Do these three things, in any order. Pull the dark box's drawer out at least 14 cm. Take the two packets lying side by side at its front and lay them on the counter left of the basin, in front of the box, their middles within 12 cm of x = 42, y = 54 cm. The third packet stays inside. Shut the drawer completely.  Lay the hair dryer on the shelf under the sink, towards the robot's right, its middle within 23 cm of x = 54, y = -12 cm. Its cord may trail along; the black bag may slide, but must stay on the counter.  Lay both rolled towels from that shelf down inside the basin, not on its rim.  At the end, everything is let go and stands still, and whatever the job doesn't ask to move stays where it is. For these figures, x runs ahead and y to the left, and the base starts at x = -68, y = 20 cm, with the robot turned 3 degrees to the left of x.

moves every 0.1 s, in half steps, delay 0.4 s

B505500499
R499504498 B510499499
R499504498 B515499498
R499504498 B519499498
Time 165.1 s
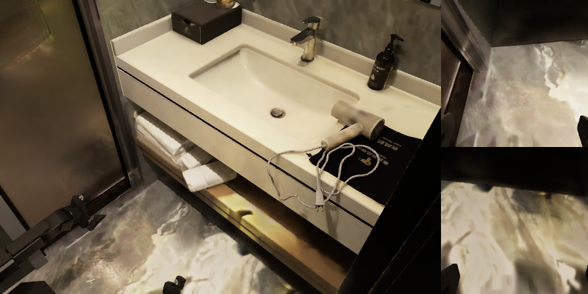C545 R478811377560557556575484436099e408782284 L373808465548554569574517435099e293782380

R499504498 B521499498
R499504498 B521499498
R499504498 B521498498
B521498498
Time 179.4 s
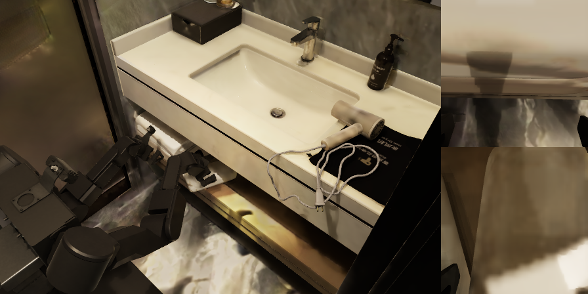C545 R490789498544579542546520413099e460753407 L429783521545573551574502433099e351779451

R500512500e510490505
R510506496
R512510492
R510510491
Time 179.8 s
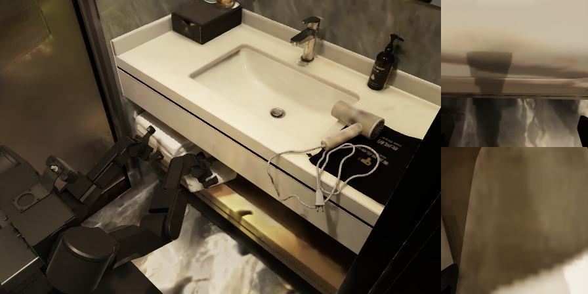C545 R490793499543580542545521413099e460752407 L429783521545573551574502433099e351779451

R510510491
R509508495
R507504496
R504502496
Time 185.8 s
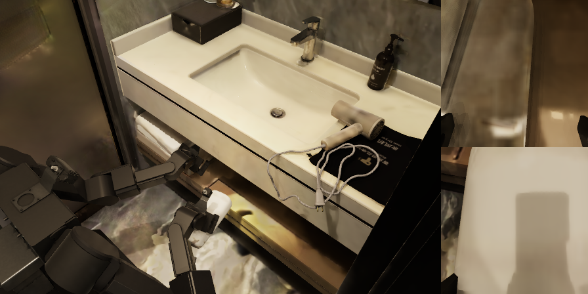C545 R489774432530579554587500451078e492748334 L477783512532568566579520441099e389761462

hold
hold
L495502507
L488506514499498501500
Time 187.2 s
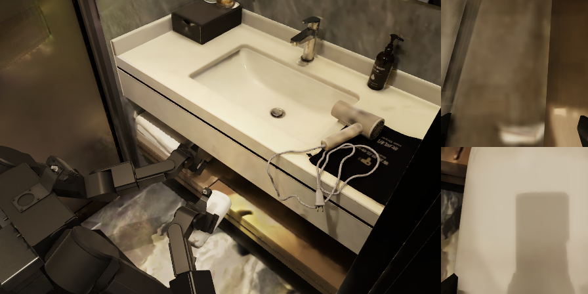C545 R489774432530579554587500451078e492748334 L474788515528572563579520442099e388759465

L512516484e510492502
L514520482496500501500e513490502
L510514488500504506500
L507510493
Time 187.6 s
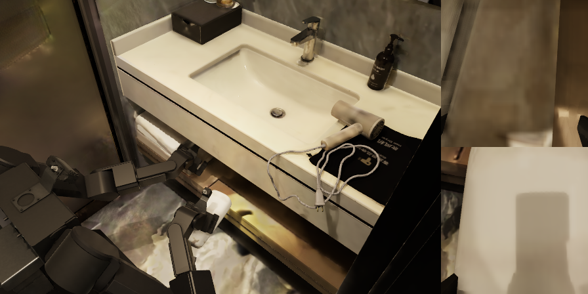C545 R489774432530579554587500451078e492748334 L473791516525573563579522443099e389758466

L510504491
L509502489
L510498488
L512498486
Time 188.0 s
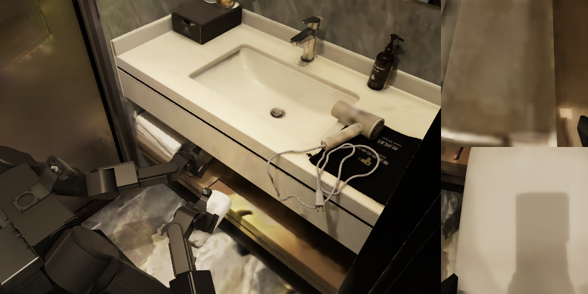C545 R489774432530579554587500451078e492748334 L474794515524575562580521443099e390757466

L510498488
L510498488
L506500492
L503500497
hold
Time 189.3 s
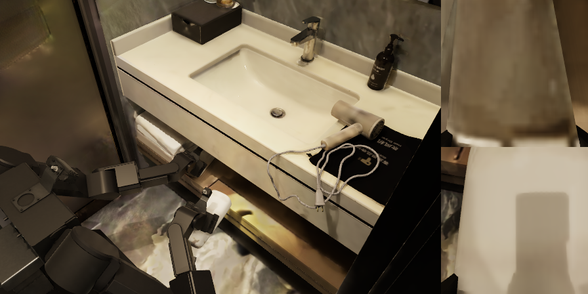C545 R489774432530579554587500451078e492748334 L476794513525575561579521442065e390757466

L492478491
L491456476500502500490
L479456459500512494490
L457470455499516490490
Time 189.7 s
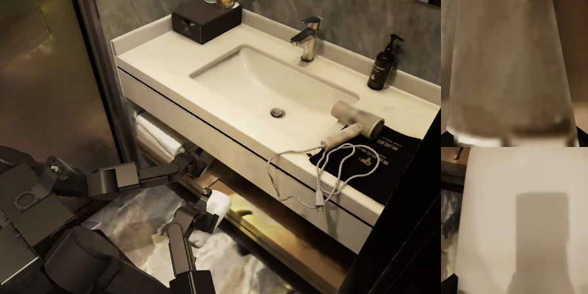C545 R489774432530579554587500451078e492748334 L476794513525575561579520442064e391757465

L450494469500512494490
L451494467499512496490
L455482454497516494490
L449474449498518489490
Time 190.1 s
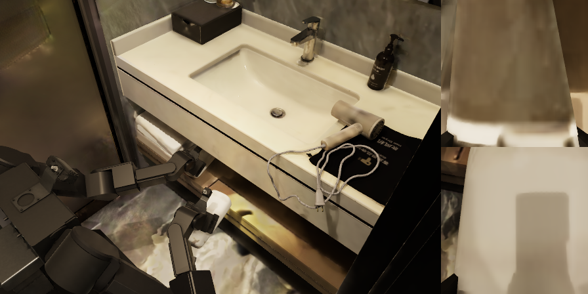C545 R489774432530579554587500451078e492748334 L474787507527577558577518439064e387759466

L460486468499512493490
L458494465499512496490
L455490454496516496490
L443482449496518493490
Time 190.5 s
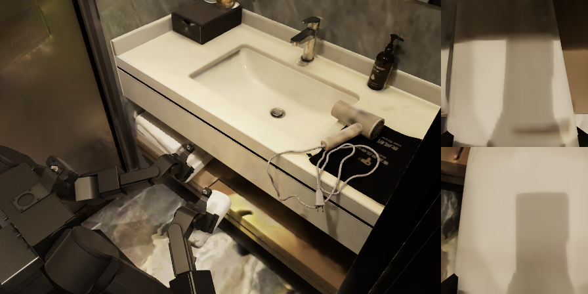C545 R489774432530579554587500451077e492748334 L463787499535578552572514432064e373766466

Re507492502 L456494464497512494490
Re507490502 L458490463497512494490
L454488452495516494490e440504506
R506494500 L440482449496516493490e425502506
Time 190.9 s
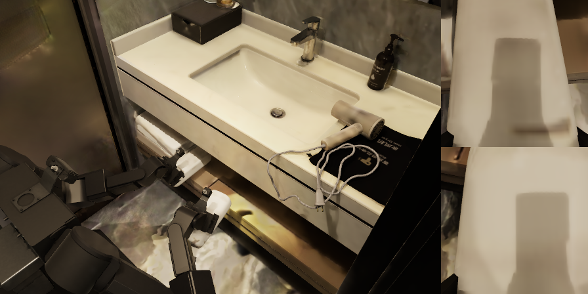C545 R489774432530579554587500451077e492748334 L456786493540578547567511426064e363769466

R506494500 L452492468500510497490
R504498499 L461482463497512497490
R503500497 L457472453496516496490
R503500497 L444462451498518491490
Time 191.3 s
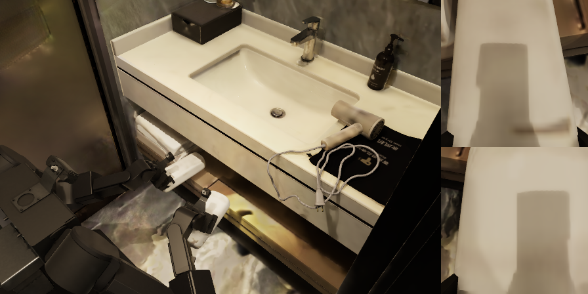C545 R487775432529579554587501451077e492748335 L447785485546579540560506420064e353771465

R504500496 L456480467496510496490
R503500497 L470460476499506496490
L478436479499508496490e493478531
L477414478500508492490e494470544
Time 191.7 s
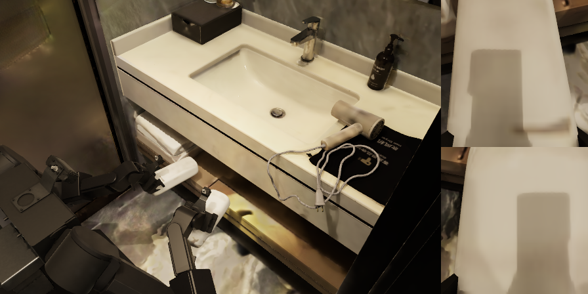C545 R487774433529579554588501452077e493747335 L437782476552579533552502415064e343771466

L485436495506506495490
R501452499 L496422493505506493490
R503406497 L498400491
R507366507507498496490 L507362499506502492490e585244709
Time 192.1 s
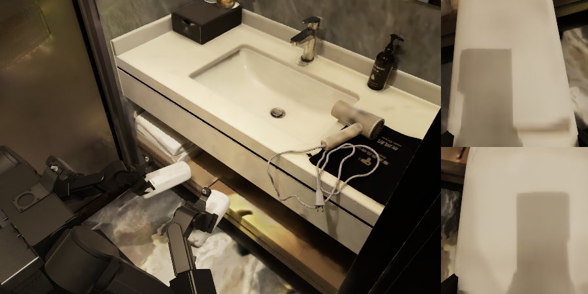C545 R488774432529579554588501452077e493747335 L432777472552581528550498413064e338769468

R507364507509500495490e547424531 L496352517520508498490e583210684
R506372503506500495490e548414532 L490362507513506502490e568244608
R501376499 L493368495511508498490
R500380500 L496382490504506499490
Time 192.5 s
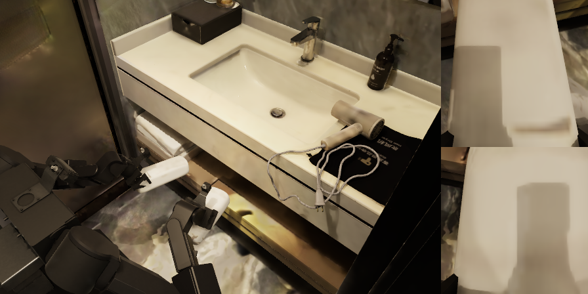C545 R488760432528581552588501452077e498740338 L432759470554580526550494413064e346749485

R501380501e542342519 L498386491504506499490
R510372499502500493490e529336509 L504370499507504493490
R509376498502500493490 L503374497503502494490
R506382500 L506368497505504490490
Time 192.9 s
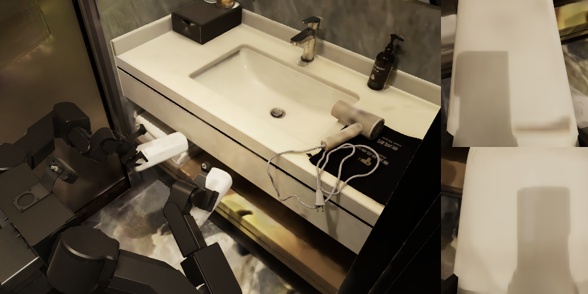C545 R487736432527580553587503451077e506720344 L431735471551581527549498413064e357704505

R507384499 L507368499505502490490
R516376499503504497490 L507372505502498493490e473398476
R524374503503508497490 L510368508503496492490
R525374504503508497490e473392479 L509364510505496490490
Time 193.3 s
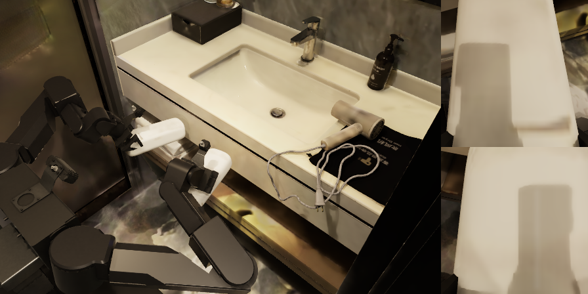C545 R487712431528580554589501454077e510692345 L430712471552581527546500411064e357680505

R522376504503508500490 L508372506
R524372505503508500490 L508370509500496494490
R519374509503506503490 L508366509499496493490
R518370511504506502490 L508366509500496492490
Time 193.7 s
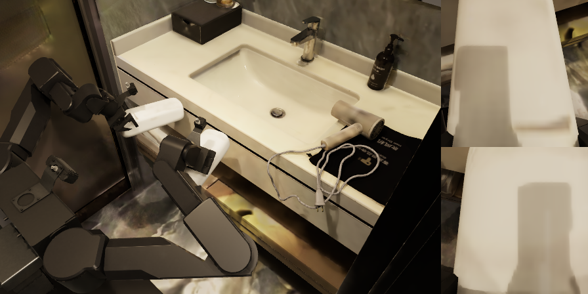C545 R486689430528580554589499455077e507670342 L431690470552580528546501411063e352661500

R511370515503504500490 L508370506500496494490
R509418513 L507420505
R511464512504506502490 L507466510500494494490
R506502513 L504502507
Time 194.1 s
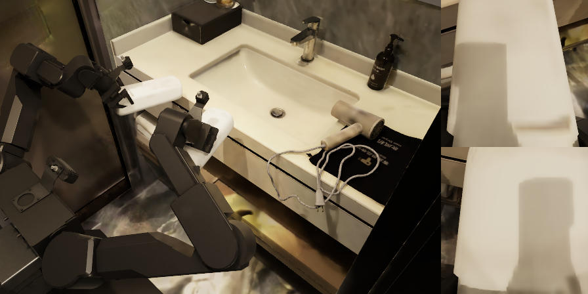C545 R489669428529580553588499453077e501655337 L431669471553580528546501411063e346647494

R505502512 L504506504
R505500512 L503506506
R505500512 L503504506
R501500510 L503504503
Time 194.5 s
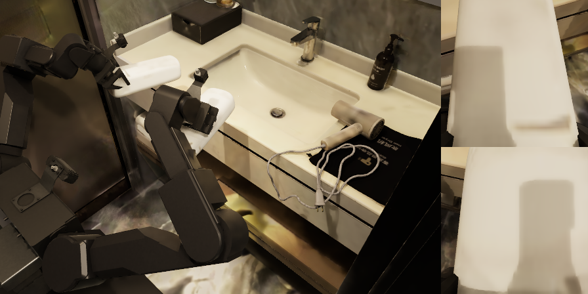C545 R489655428530578554588499453077e495645335 L432655470555578529547500412063e343638488

R498500507
R498498504
hold
hold
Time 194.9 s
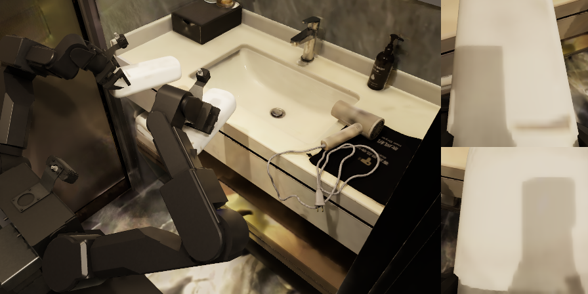C545 R490655429530579554588500452077e495645336 L432655471555579529547500412063e343639488

hold
hold
B505498500
B509496500
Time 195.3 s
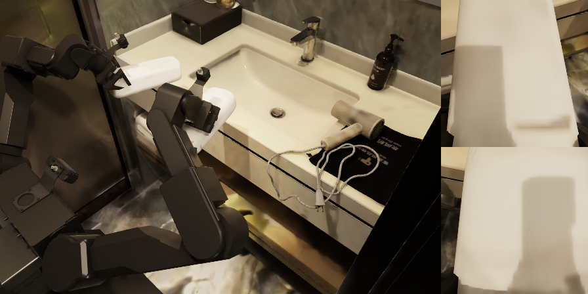C545 R489655430529579554588500452077e495645337 L432656471555579529547500412063e344639489

B513493500
B516491500
B518489500
B518489500
B518489500
B518489500
B518489500
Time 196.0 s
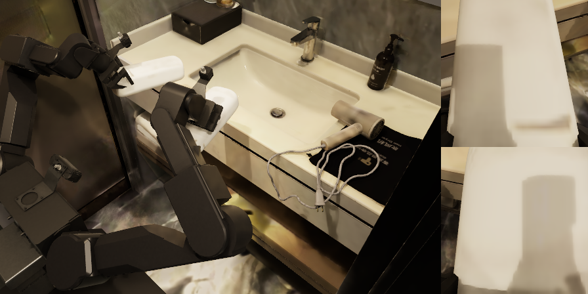C545 R492655431529579554588500452077e498645338 L434655472555579529547500412063e346639489

B518489500
B518489500
B518488500
B518488500
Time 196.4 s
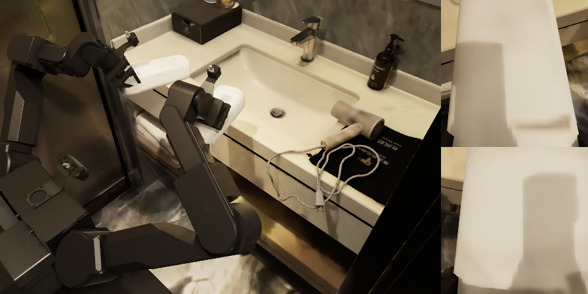C545 R497655433529579554588500452077e503645339 L440656474555579529547500412063e351639491

B518488500
B518489500
B518489500
B518489500
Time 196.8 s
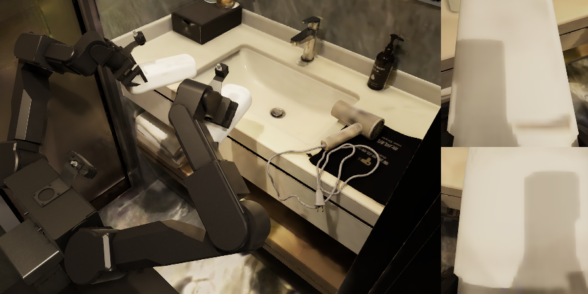C545 R501655434529579554588500452077e507645341 L444656475555579529547500412063e355639492

B518489500
B518489500
B518489500
B517489500
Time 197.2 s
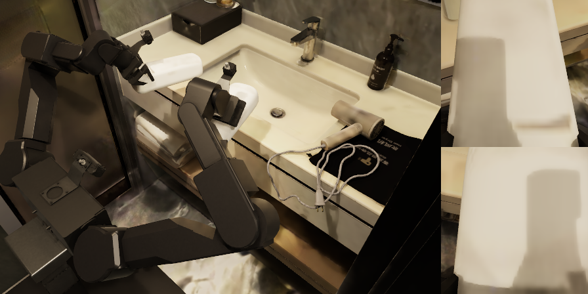C545 R506655435529579554588500452077e512645342 L449656476555579529547500412063e360639494

B517489500
B517489500
B518489500
B518488500
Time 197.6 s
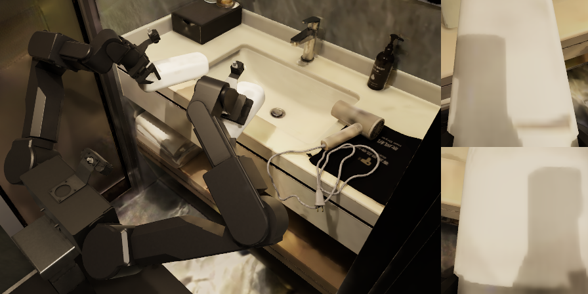C545 R511655437529579554588500452077e517645344 L454656478555579529547500412063e365639496

B518488500
B518488500
B518489500
B518489500
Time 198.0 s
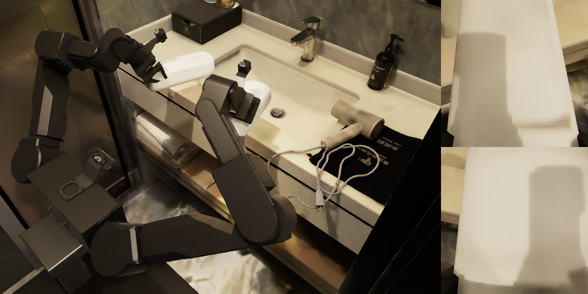C545 R515655438529579554588500452077e521645345 L458656479555579529547500412063e369639497

B518489500
B518489500
B518489500
B518489500
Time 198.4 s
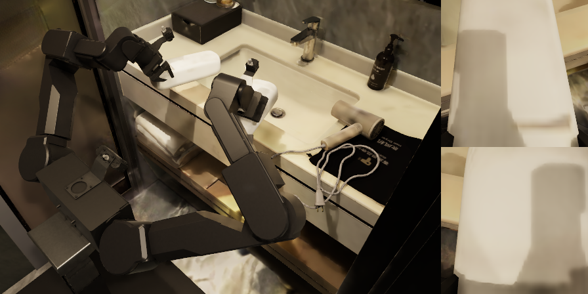C545 R520655440529579554588500452077e526645346 L463656481555579529547500412063e374639498

B518489500
B518489500
B518488500
B518488500
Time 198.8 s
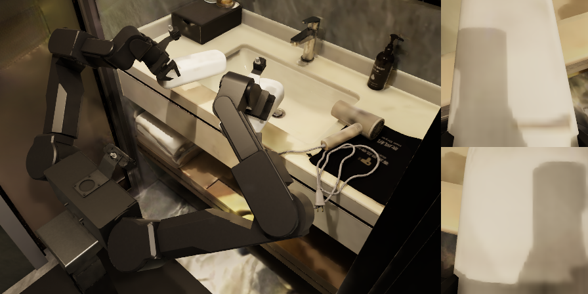C545 R525655441529579554588500452077e530645348 L467656482555579529547500412063e378639500

B518488500
B518489500
B518489500
B517489500
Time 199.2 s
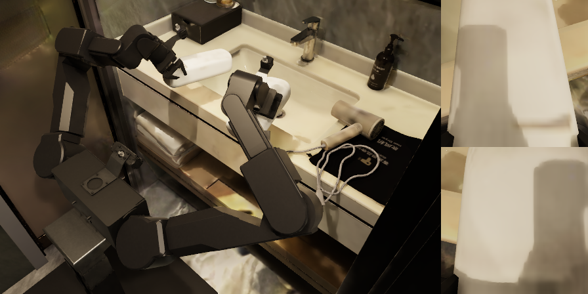C545 R530655443529579554588500452077e536645350 L473656484555579529547500412063e384639501

B517489500
B517489500
B518489500
B518489500
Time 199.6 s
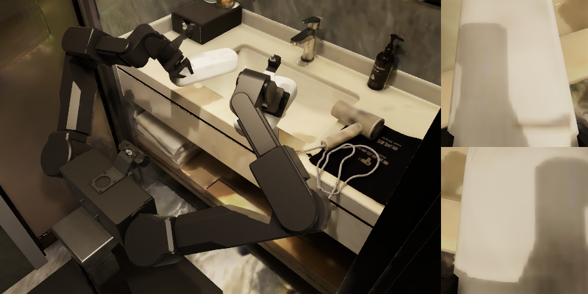C545 R534655444529579554588500452077e540645351 L477656485555579529547500412063e388639503

B518489500
B518489500
B518489500
B513491500
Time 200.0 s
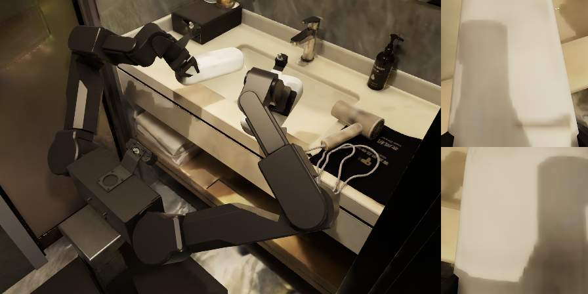C545 R539655446529579554588500452077e545645352 L482656487555579529547500412063e393639504

B509494500
B505496500
hold
hold
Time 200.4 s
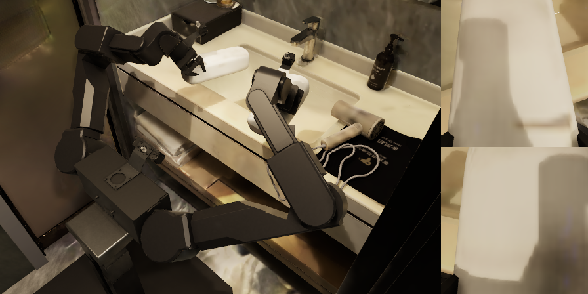C545 R544655447529579554588500452077e549645354 L487656488555579529547500412063e397639505

hold
R510510526496502501490 L517510519497496506490
R519520553491504505490 L538520539494494511490
R522528575487504506490 L550528549491490514490
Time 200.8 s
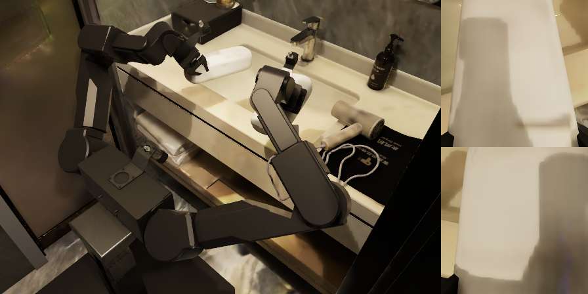C545 R545655447529579554588500452077e551645356 L488656488555579529547500412062e400639506

R512518549493502504490e482470540 L532520533493492507490e516484488
R515512543496504504490e477466531 L528514531494492505490e511478482
R523506546490508501490 L530506543498490510490
R522510569490506504490 L546510548494490508490
R507510550494502503490 L530510530494492505490
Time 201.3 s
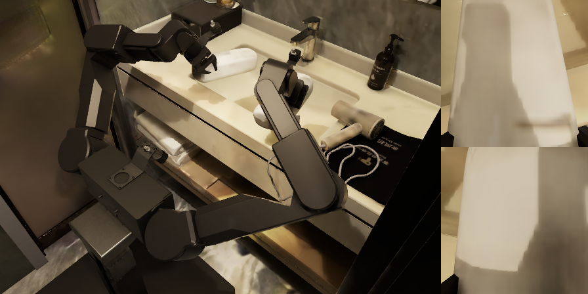C545 R548659457527583549587501451077e550643363 L495660495549583527550499414062e404639506

R516518545494504505490e479480543 L528518534493492507490e523484484
R523518552491506505490e472474552 L535520541492492510490e532480476
R531512567489510502490 L544516552497486511490
R509502549 L530500530498492504490
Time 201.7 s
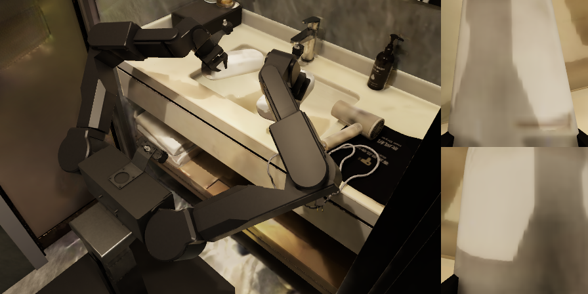C545 R551662467526586544586500449077e547639372 L501662501543586527555500416062e409636503

R515516543496504504490 L528512531496492504490
R523526549491504505490e472490558 L533530540492492510490e541494482
R528532567490508507490e462492580 L546542548491490511490e559496479
R513516545493506498490 L527520533498490507490
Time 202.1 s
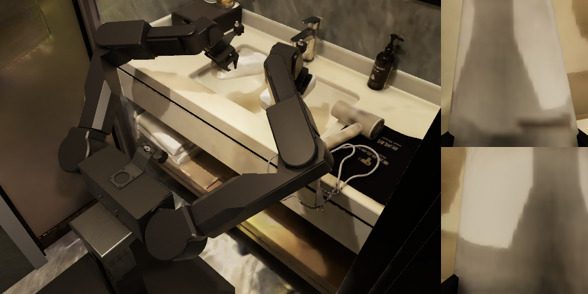C545 R554665477524589538584500446076e543636383 L508667508536590526559500419062e417635501

R511518539499504501490 L520518528497492503490
R519538539496504504490 L523538531496494504490
R522548548494506505490 L529550533495492507490
R508562544493504501490 L527566524495494507490
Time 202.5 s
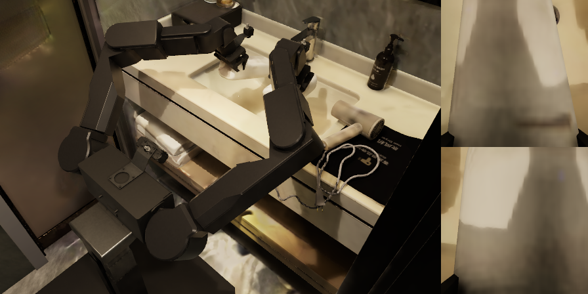C545 R557671487521593532583500444076e539636395 L515673515529593524562501422062e425634498

R505562536e494524541 L522562518498496504490
R507554520497502500490 L512550516
R504558510 L507556510500496500490
R499566511501502499490 L504564504
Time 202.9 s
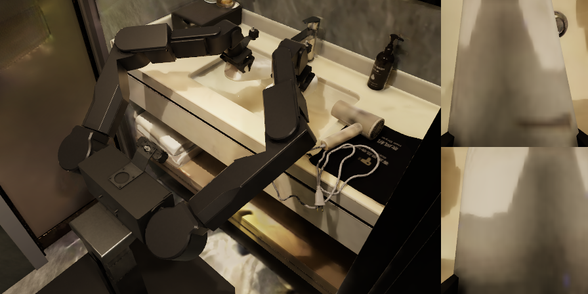C545 R561678494519594529581501442076e538639404 L520679520525594523566500425062e431638498

R493566507 L500562494500500503490
R484572501 L496568490500502503490
R489568497500498500490 L496562493501502499490
R492562494 L490558492
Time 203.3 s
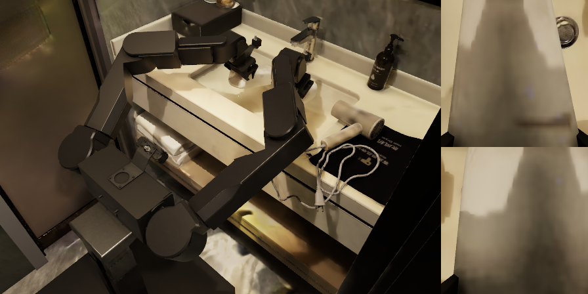C545 R564690499522593529579501438076e539645409 L523691524525594525569501427062e436644501

R493542490 L490538495
R495528491500498500490e522526491 L493524495
R496526493e523526490 L493528495499500499490
R492530494 L493534495
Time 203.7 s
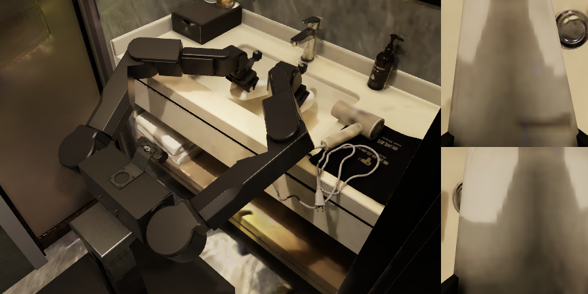C545 R562701501523593529579500439076e541649411 L524702523525593526569502428062e437648504

R495534491 L489536494
R495522494501498501490 L489538497e493530519
R496516493 L489538497497502503490e493532519
R496516493 L488542495
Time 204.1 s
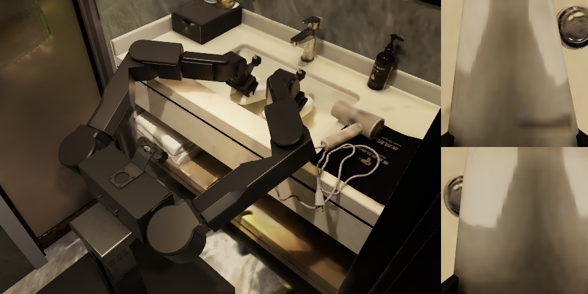C545 R562708500523593529579499439076e544654411 L524706523527592528569502428062e437652506

R496518493 L488538495
R496518493 L489536497
R496512493 L489532497
R496506493 L489526497
